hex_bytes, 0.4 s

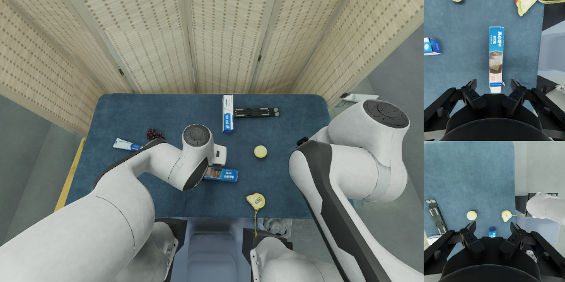R 280 581 139, -3 100 -5, -14 -5 -99, 85. L -47 728 183, -1 100 1, -12 1 -99, 85. Camera 874, -1 93 38, 100 1 0

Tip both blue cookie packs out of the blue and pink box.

8008008008008008000058A480A8967FD807802004
